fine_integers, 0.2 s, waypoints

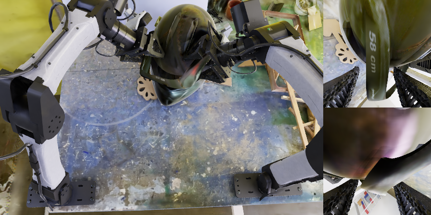R 312 -94 196, 11 73 -68, -39 -60 -70, 75. L 355 25 187, -7 -65 -76, -22 -73 65, 75. Camera -57 13 830, 37 -2 -93, -4 -100 0
31235,-9442,19587,-22607,5145,744,7485,35506,2497,18674,24122,-3039,99,7457

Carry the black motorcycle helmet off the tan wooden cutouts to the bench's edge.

31039,-9432,19795,-22606,4972,736,7376,35293,2358,18655,24054,-2993,96,7416
